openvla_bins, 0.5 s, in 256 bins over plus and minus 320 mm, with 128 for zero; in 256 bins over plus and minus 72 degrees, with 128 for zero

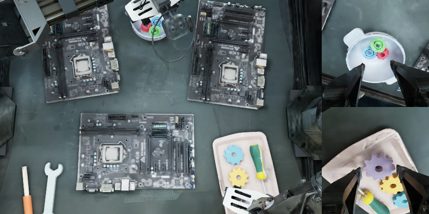R 217 239 816, -3 18 98, -94 -35 4, 54. L -16 -239 833, -3 18 98, -86 49 -12, 41. Camera 865, 3 -19 -98

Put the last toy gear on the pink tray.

128 128 128 128 128 128 48 128 128 128 128 128 128 155
